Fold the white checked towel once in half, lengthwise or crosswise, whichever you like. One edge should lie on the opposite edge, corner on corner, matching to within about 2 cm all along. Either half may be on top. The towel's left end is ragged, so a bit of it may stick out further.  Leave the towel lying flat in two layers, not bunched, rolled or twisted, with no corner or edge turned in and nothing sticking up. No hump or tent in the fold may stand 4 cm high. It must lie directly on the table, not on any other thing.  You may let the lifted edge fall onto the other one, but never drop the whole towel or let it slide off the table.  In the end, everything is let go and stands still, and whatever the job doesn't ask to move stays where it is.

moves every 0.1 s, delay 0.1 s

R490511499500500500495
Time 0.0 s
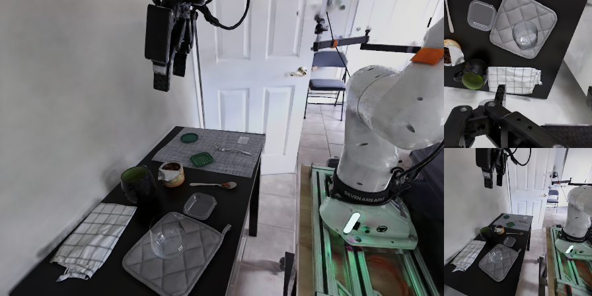C532 R475529343476597500488497401083e611470349

R480522498500500499495
R470532497
R474527497
R471529498500501499495
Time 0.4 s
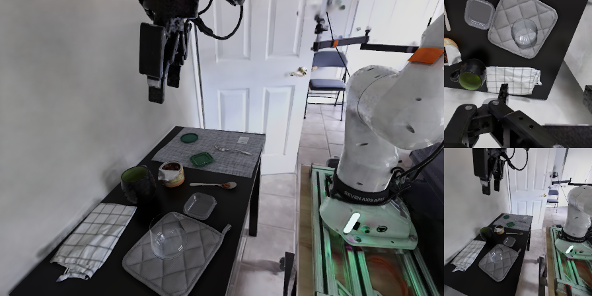C532 R471536342477597499489497401079e606469350

R469529499501502499495
R465532499
R472524501
R471525501501502499495
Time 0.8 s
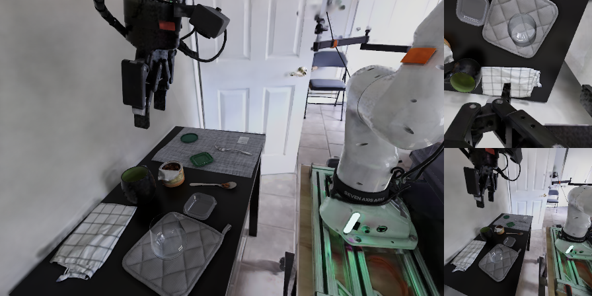C532 R464545340478598499489497401073e597466350

R468526501501502499495
R463528501
R459532500502502499495
R457534499501502499495
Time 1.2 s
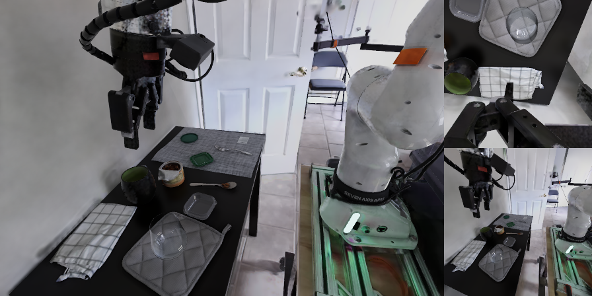C532 R457554340479598500488497401068e587464351

R456534498
R455534498501502499496
R455534498
R455535497500502499500
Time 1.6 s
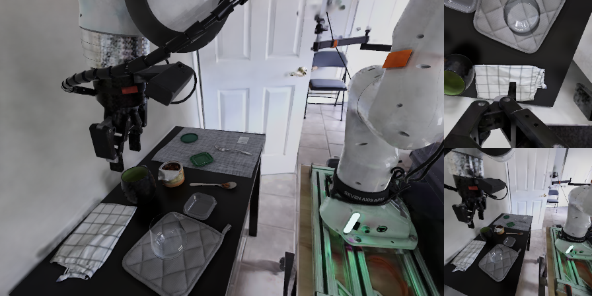C532 R446566339481598501487498401059e572464353

R465524498
R464524498500501499495
R463525499500501499495
R459529498
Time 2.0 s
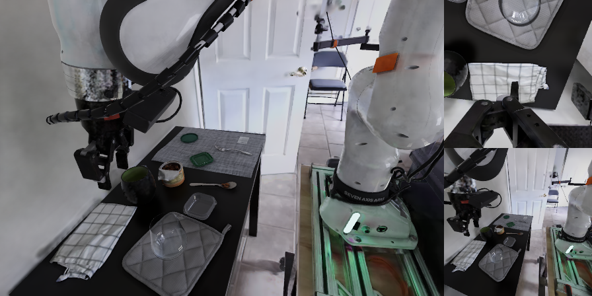C532 R438575339482598501486499401054e558466356

R456534497500501499495
R455537497500502499495
R454537496
R454537496500502500495
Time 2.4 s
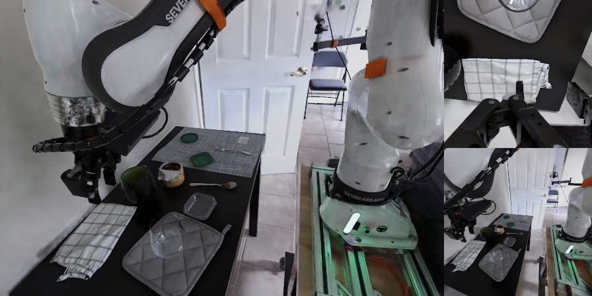C532 R430584338484599502485499401049e547470358

R454537495500501500495
R454537495
R453537496500502500495
R453537497500502500495
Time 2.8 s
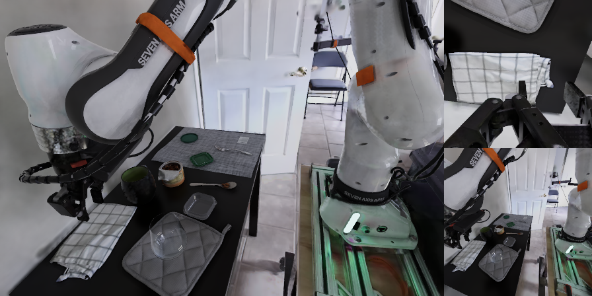C532 R420595337485599501485499401043e534477360

R452537497
R462527498
R463527498501501500495
R462529499501501500495
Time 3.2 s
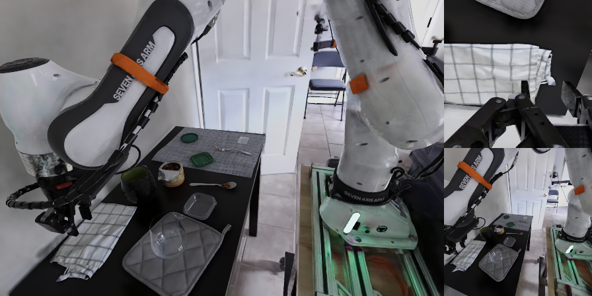C532 R410606335486599501484499401035e522487360

R459532499
R462539500502502499500
R465544501
R469544501
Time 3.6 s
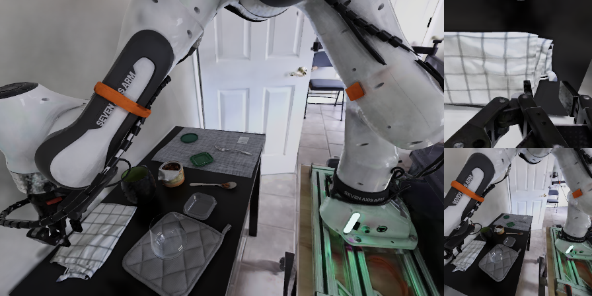C532 R403617335487599501484499401033e514496360

R475534502
R479528502
R482523503
R485520503
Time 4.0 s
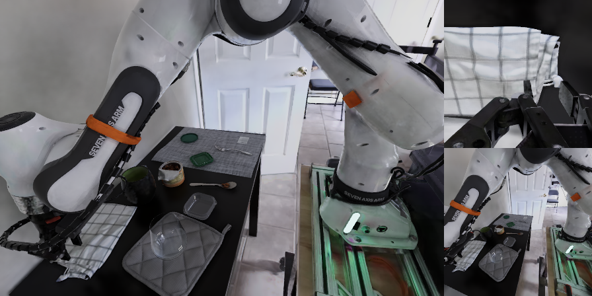C532 R400626334488599501483499401033e509503359

R486518503
R487515503
R487513503
R487511503
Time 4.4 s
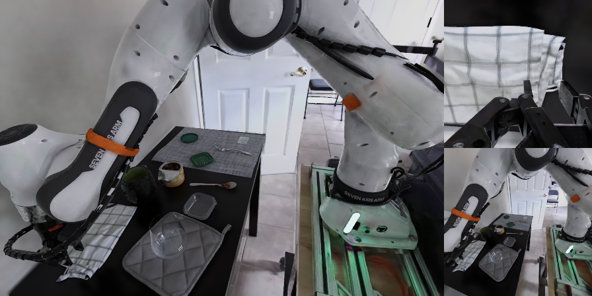C532 R399631335489599501483499401033e507507359

R488510503
R488509503
R489509503
R489506503
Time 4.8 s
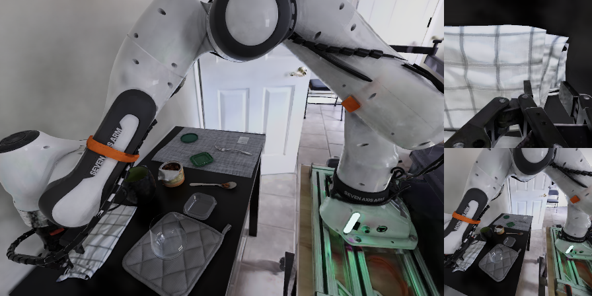C532 R398634335489599501483499401033e506509359

R489504503
R490501503
R490500503
R491500503
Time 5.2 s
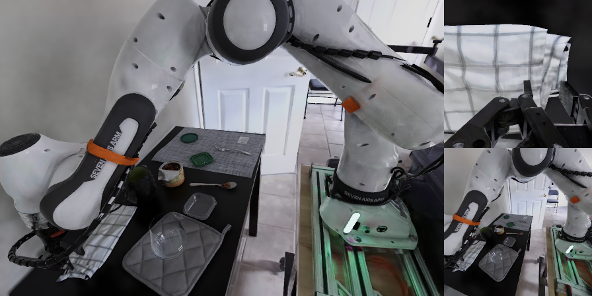C532 R398634335488599501483499401033e505510358

R491500503
R493501503
R495501502
R497501501
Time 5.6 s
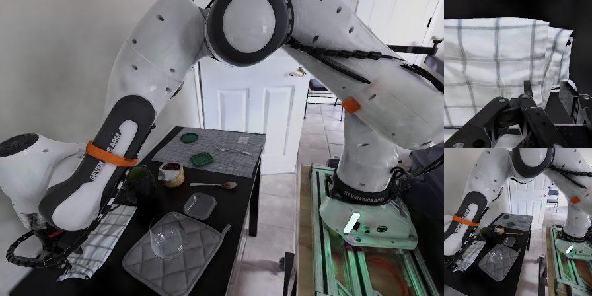C532 R396635335487599503483500402033e505511358

hold
hold
hold
hold
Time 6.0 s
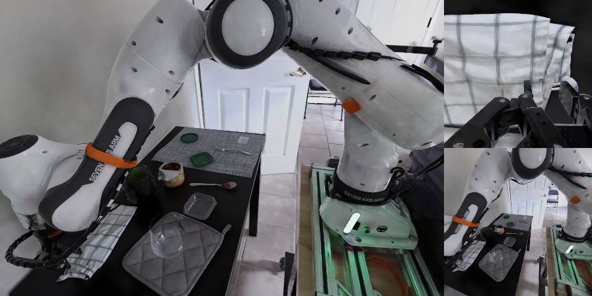C532 R396635335487599503482500402033e504512358

hold
R502502500
R502505500
R502507500
R502509500
R502510500
R501510500
R501510500
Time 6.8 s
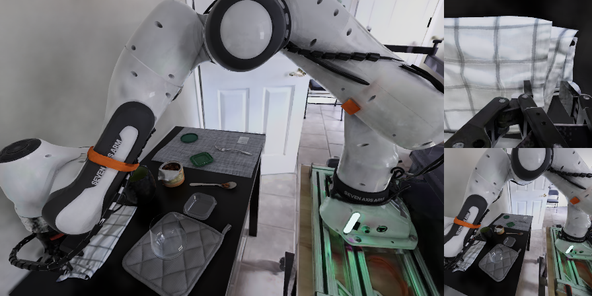C532 R396638336487599503483500402033e504513358

R500508500
R500509500
R500512500
R500500500
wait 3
R501501500500500500467
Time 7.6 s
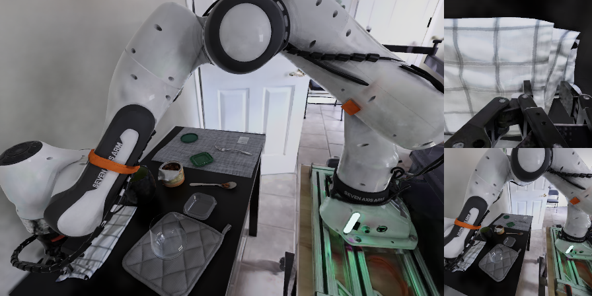C532 R396638336487599503482501402033e504513357

R501501500500500500467
R501501500500500500469
R502502499500500500479
R503503500500500499487
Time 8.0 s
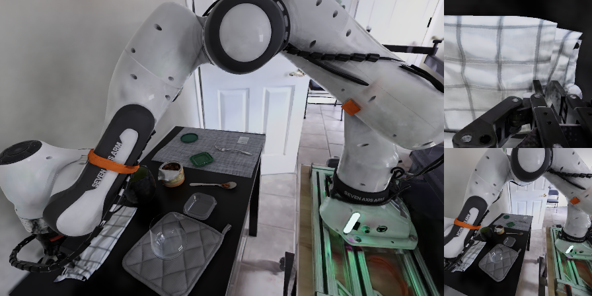C532 R395638335486599503483500402009e504513357

R503502501500500499491
R503502501500500499491
R503502501500500499491
R503501501
R503501501
R503501501
R503501501
R503501501
R503501501
R503501501
R503501501
R503501501
R502501501
R502501501
R502501501
R499486498
R495471495500501499491
R492457492
R487444488499502500491
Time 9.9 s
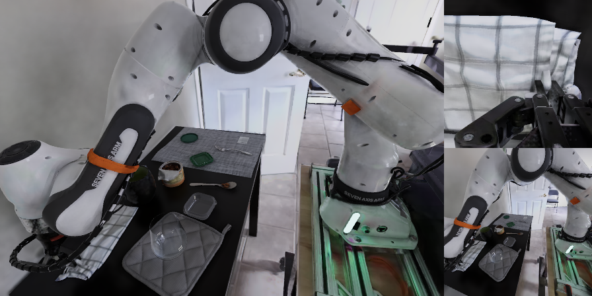C532 R396636336487599504482502402009e504512357

R485436484498503500491
R484433483498503500491
R484434483498503500491
R484436483498503501491
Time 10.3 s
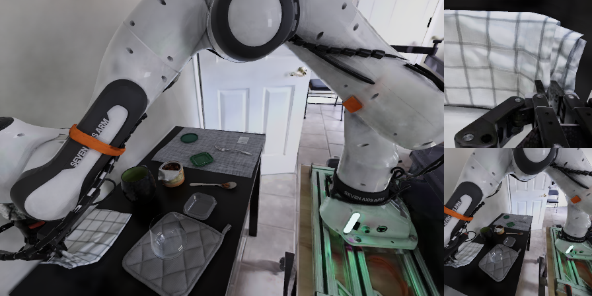C532 R392619333488599504480502402009e507507356

R488452486
R491468489
R494480491
R495486492
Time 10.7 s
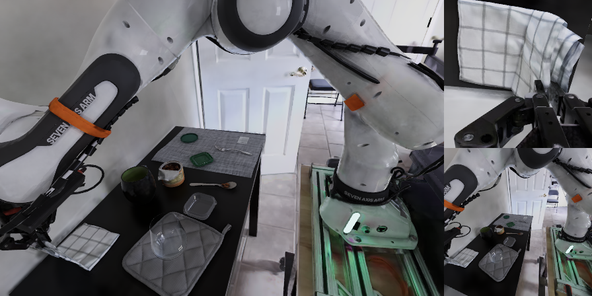C532 R390612332487599504479502402009e508505355

R496487493
R495487493
R496488494
R497491495
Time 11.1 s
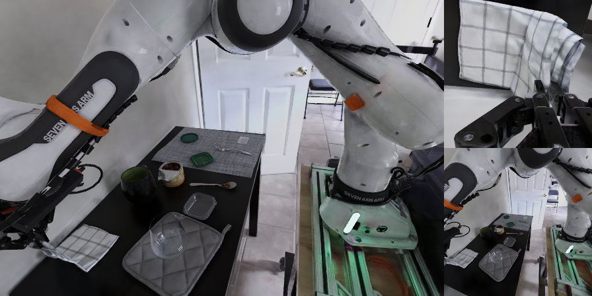C532 R389610330487599503478500402009e508505355

R499494497
R500497499
hold
hold
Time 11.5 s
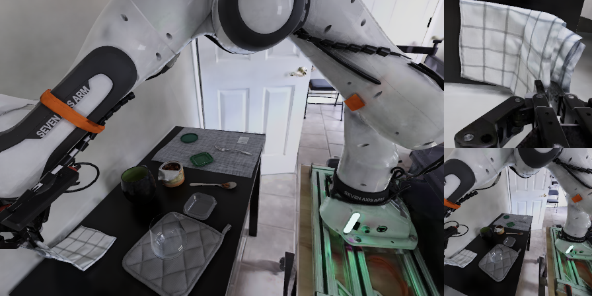C532 R389609329487599502478500402009e508505355

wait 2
R505500515498501500491
R509499529495502501491
R511498534495502501491
R514499541493501502491
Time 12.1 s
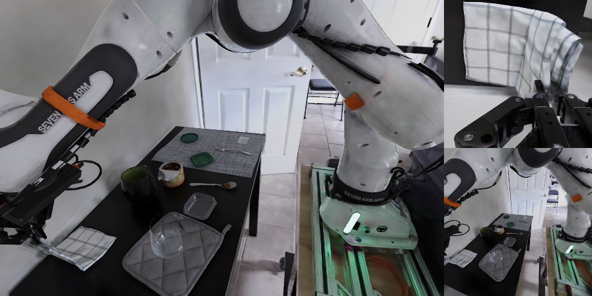C532 R389609335488599500475497403009e509504358

R517501542492501503491
R516502534492501504491
R517511532491502504491
R517519529490502505491
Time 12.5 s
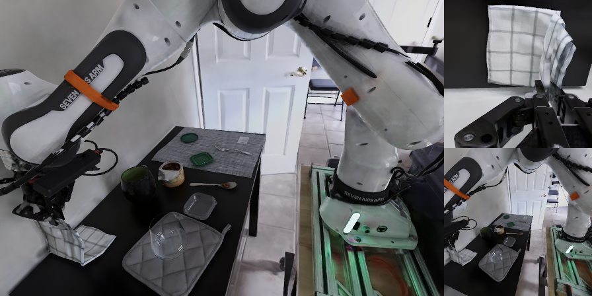C532 R393610348486599492471488405009e511500366

R515521523491502505491
R513527523491502505491
R512530520491502505491
R508524513493501505491
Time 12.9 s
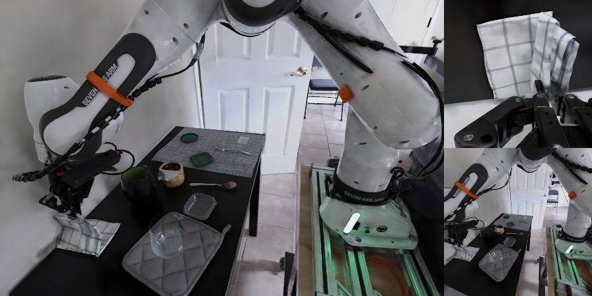C532 R397617356483597484468479407009e513500372

R506525511494501505491
R503524509495500505491
R502523508495500504491
R501518506497500504491
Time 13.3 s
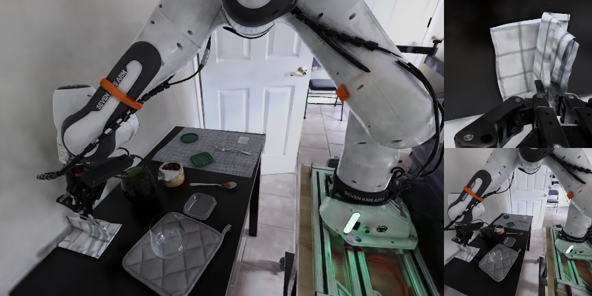C532 R399622359482596480467475409009e513501376

R500515507498500504491
R500513507499499503491
R500511506499499503491
R500511507499499503491
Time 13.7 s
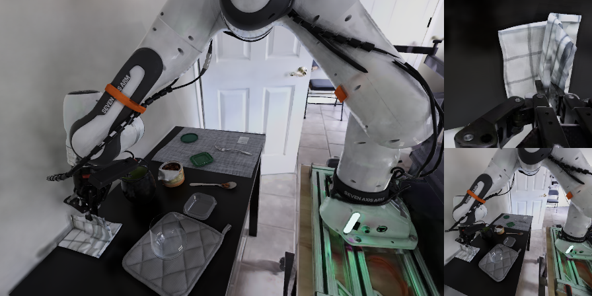C532 R399625361481596480467474409009e513502378

R500512507499499503491
R501513507499499503491
R501514507499499503491
R501513505499499503491
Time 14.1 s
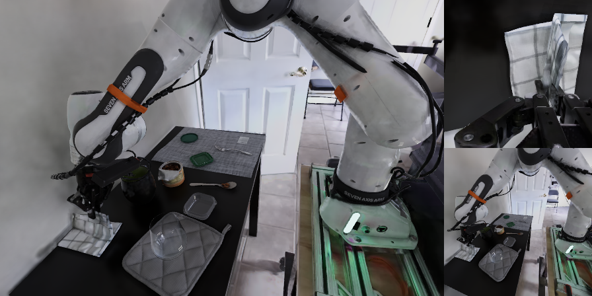C532 R400626364481596480467474409009e513502379

R500512502499499503491
R499511500499499503491
R499510498499499503491
R499509498499499503491
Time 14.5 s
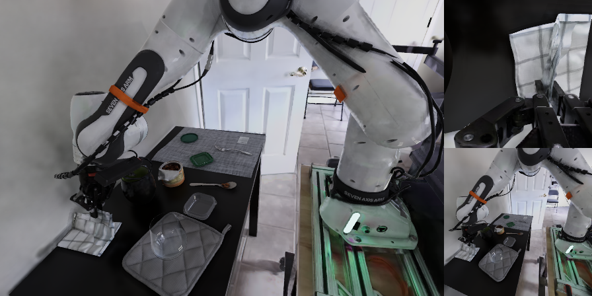C532 R400627365481596480467474409009e513503380

R499509498499499503491
R500509499
R501507499
R501505499
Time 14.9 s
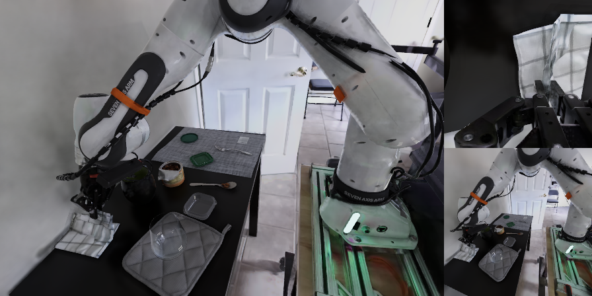C532 R400629365478595479468473409009e512503381

R500502499
hold
hold
R501501500500500499515
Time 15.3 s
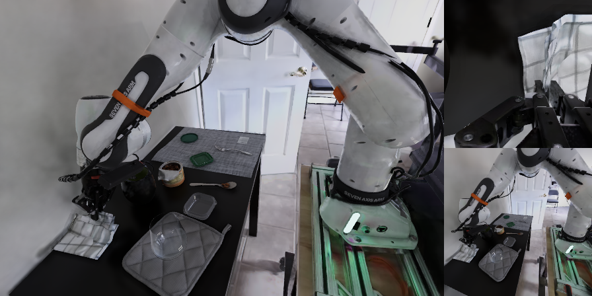C532 R400629365478595478468472409009e512504381

R502501501500500499515
R502482501500500499517
R501461501500500500509
R501440498505499499508
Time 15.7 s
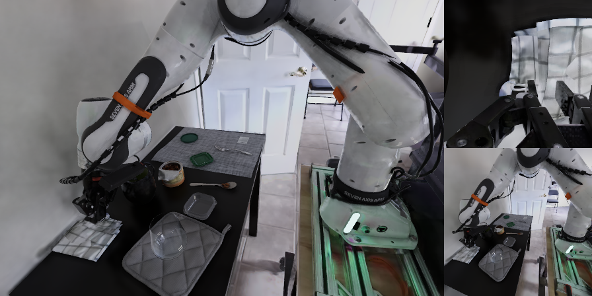C532 R399627364478595478469472409027e513502380

R505427497511498496507
R510422494516497494512
R513422493520497493507
R511442499516499494505
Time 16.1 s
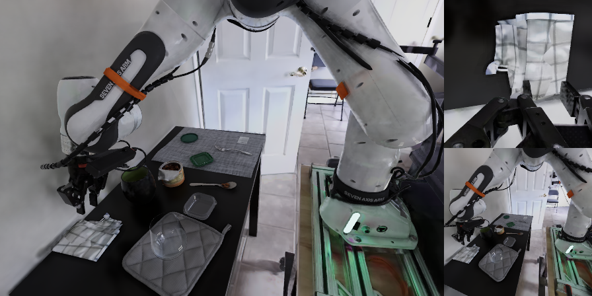C532 R400611360482597485473480406040e517495375

R509462506512501496500
R506480513508503498500
R505490517506503498500
R505492516505503498500
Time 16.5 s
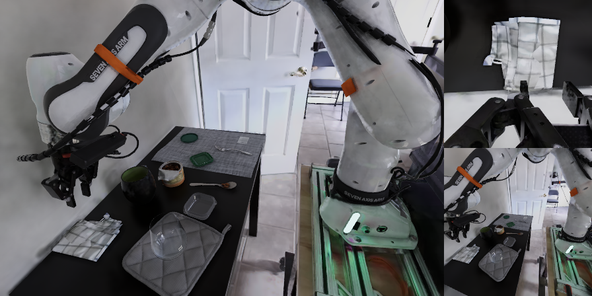C532 R401604358484598490473486405040e520490370

R504491513505503499500
R502490509504502499500
R502490504503501499500
R501492501
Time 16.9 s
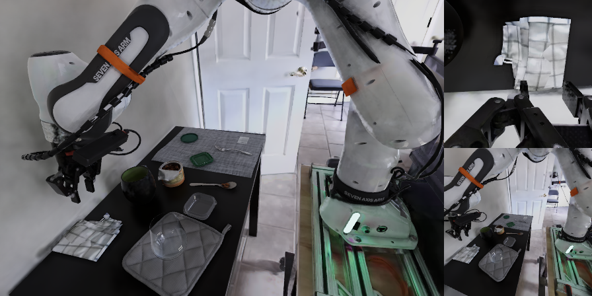C532 R402603361485599495471490405040e520489370

R500495500
hold
R499502500
R499503500
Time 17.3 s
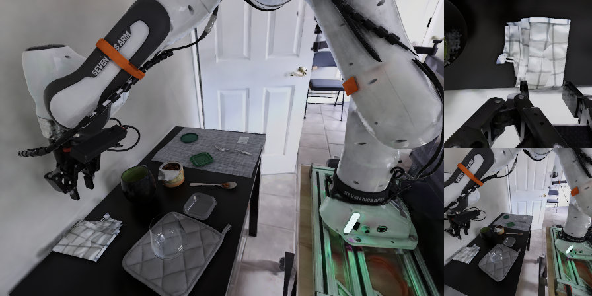C532 R402601361485599495471491405040e521489369

R499503500
R499503499
R499503499
R499503499
R499503499
R498502499
R498501500
R498500500
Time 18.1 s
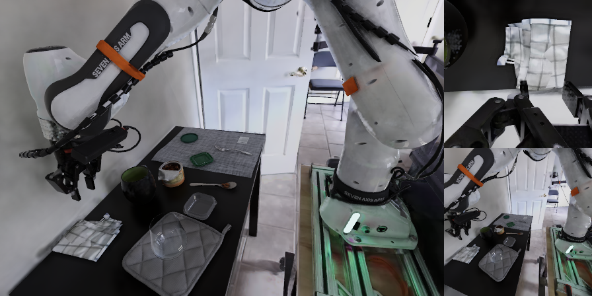C532 R402602361486599495471491405040e521489369

R497499500
R497499500
R497499500
R498499500
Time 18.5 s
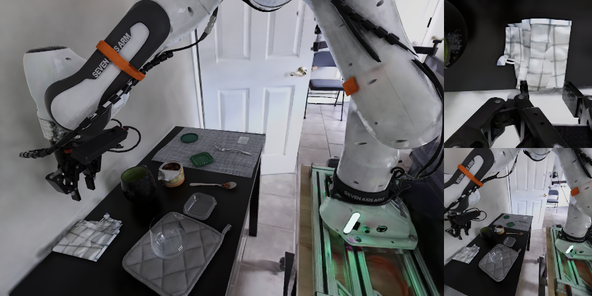C532 R402602361486599495471491405040e521489369

R498500500
hold
hold
hold
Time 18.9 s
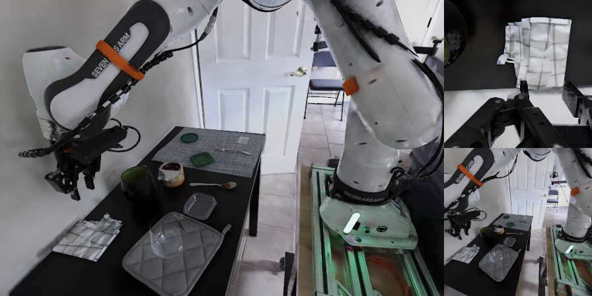C532 R402602361485599495471491405040e521489369

hold
hold
hold
hold
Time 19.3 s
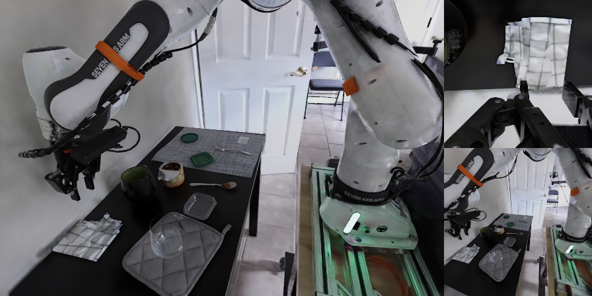C532 R402602361485599495471491405040e520489369

done
